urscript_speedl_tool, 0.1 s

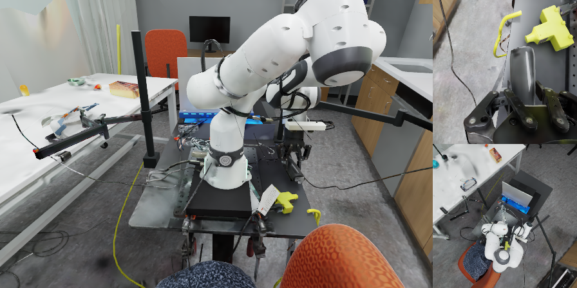R 301 551 810, -1 89 -45, -100 -5 -8, 48. Camera 563, 0 48 88, 100 -1 0

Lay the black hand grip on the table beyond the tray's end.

speedl(in_tool([-0.008, 0.055, -0.159, -0.04, 0.03, -0.01]), a=5)
rq_move(232)
